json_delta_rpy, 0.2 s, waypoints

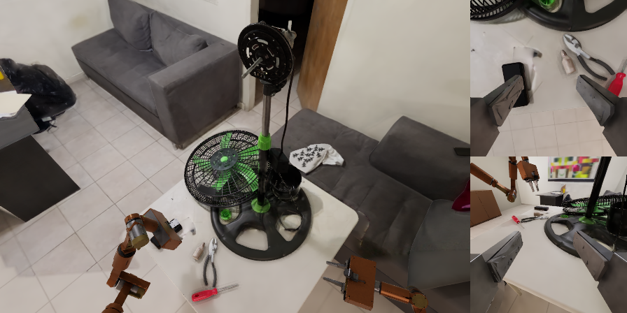R 598 -272 177, 30 93 -21, 95 -30 1, 50. L 690 328 186, 24 -24 -94, -71 -70 -1, 52. Base. Head 0 60. Camera 305 33 1187, 63 7 -78, 9 -100 -2

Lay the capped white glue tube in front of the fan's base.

{"left": {"position": {"x": 0.1, "y": -0.2, "z": 0.1}, "rotation": {"roll": 0.0, "pitch": -0.1, "yaw": -0.1}}, "base": {"forward": 7.4, "left": -1.7, "turn_left": 0.0}, "head": {"pan": 0.0, "tilt": -0.2}}
